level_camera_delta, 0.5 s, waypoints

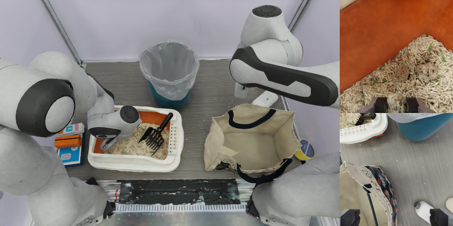R 236 618 481, 1 100 -2, 26 1 97, 77. L -259 897 391, -36 93 9, 61 16 78, 21. Camera 956, -2 86 50, 100 3 0

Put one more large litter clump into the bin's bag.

R500500500500500500501 L607335518460550452497
